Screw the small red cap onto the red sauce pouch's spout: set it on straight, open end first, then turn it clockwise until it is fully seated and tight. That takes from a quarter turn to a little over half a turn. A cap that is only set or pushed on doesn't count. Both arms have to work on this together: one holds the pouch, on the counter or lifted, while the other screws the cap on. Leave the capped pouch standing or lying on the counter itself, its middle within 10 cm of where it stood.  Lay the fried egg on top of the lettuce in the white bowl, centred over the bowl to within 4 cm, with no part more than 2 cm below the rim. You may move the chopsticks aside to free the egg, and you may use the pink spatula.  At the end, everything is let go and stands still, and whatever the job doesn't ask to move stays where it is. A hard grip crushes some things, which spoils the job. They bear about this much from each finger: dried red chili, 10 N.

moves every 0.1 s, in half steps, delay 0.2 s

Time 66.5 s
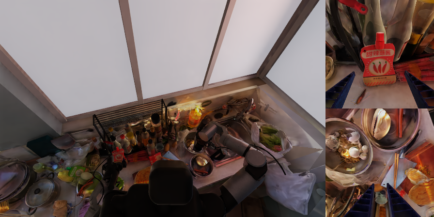C552 R562757361492600503469500405026e611670309 L420774350492555583599499511097e403728232

L619502524481528489500e481532597
L630496513478536493500e482526609
L632492497476542499500e486516617
L621488480476546505500e490504622
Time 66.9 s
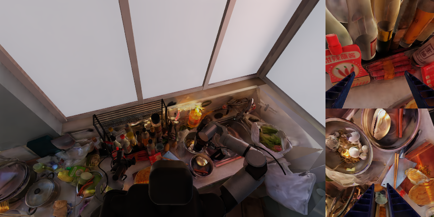C552 R562757361492600503469500405026e611670309 L441775355511566575599490495097e400734249

L602486465477550513500e494494618
L576486456479550519500e498484612
L553486453481548523500e501476604
L530486456485542525500e503472590
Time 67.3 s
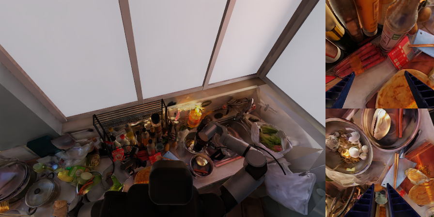C552 R562757361492600503469500405026e611670309 L464773349529579554593491464097e398734272

L512486463489534523500e504472574
L501490472491526520500e505478552
L499494484495516514500e504486532
L498498494498506506500e501494514
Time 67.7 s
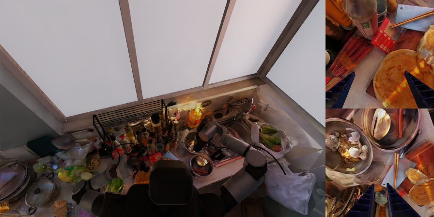C552 R562757361492600503469500405026e611670309 L470771340528589537580500440097e398730288

L498502496
hold
hold
hold
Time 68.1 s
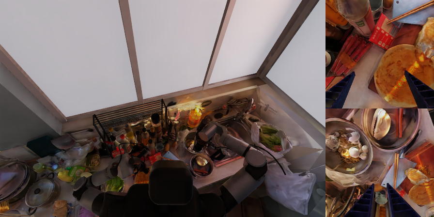C552 R562757361492600503469500405026e611670309 L470770339526590535577502436097e399728292

hold
L506502498498502500500e502500504
L526506497494504496500e511502517
L558510495490510491500e524504535
L589512491485516487500e539504552
L609512484481520487500e553502569
L619514476479522489500e566494580
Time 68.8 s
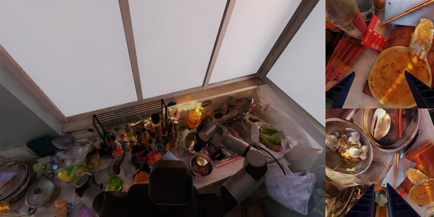C552 R562757361492600503469500405026e611670309 L478772338531591528574496433097e403728297

L624516464476526493500e576484586
L620518458476526501500e588470589
L608520456478526507500e598458587
L592526455481526515500e602446579
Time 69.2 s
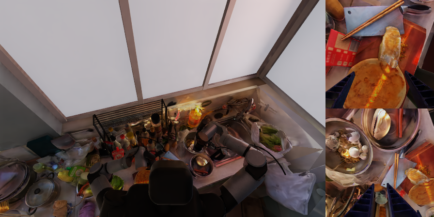C552 R562757361492600503469500405026e611670309 L502775331540591507561479424097e416726312

L570532464487522521500e607436570
L549536479495516526500e605428556
L528538497500510530500e602424541
L513534515506506530500e597426529
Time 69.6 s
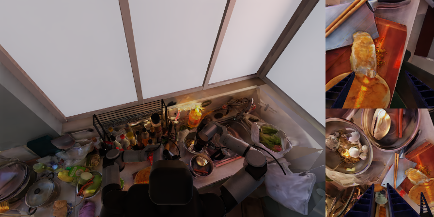C552 R562757361492600503469500405026e611670309 L519780322529595489551475417097e437715328

L502528532513500529500e587428517
L496522542515498525500e576436508
L496514544515498521500e562448501
L496508540513496515500e546462498
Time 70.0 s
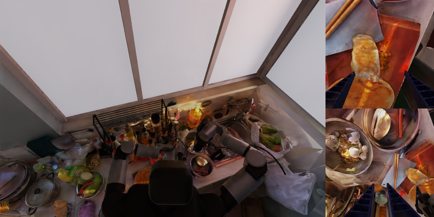C552 R562757361492600503469500405026e611670309 L522787325509599492552489415097e455701333

L499504526508498508500e526478497
L499502510e510492499
hold
hold
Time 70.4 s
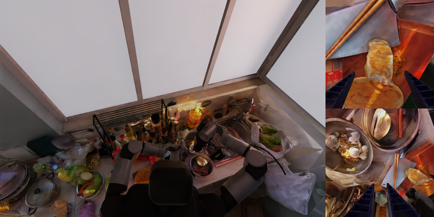C552 R562757361492600503469500405026e611670309 L521788332500600500554500416097e463694333

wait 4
L500504500500498500494
L500506500500498500494
L500514500500498500491
L498520500500498500494
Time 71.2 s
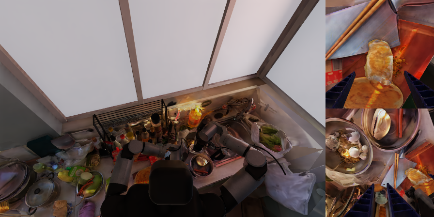C552 R562757361492600503469500405026e611670309 L521789332499600500554500416094e464695333

L498522500
L498522500500498500500
L498522500
L498522500
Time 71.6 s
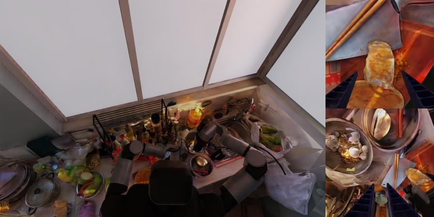C552 R562757361492600503469500405026e611670309 L521792332500600500555500417087e464696333

L500520500
L500520500
L500518500
L500518500
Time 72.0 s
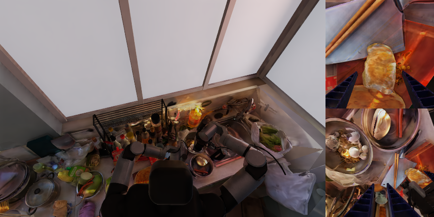C552 R562757361492600503469500405026e611670309 L521796332500600500556500417087e465699332

L500514500
L498510500
L500506500
hold
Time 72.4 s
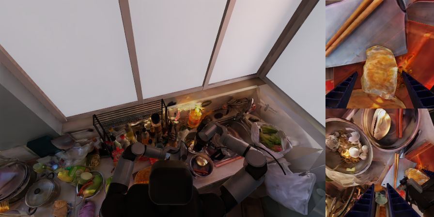C552 R562757361492600503469500405026e611670309 L521799332499600500556500417087e465700332

L500502498500500498494
L498502500500500500494
L496502500500500500488
L498500500500500500488
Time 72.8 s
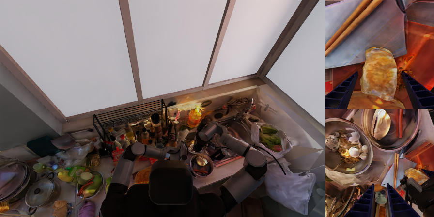C552 R562757361492600503469500405026e611670309 L521799332500600500556500417083e465701332

L500500498500500500488
L500500500500500500488
L500500500500500500488
L500500500500500500488
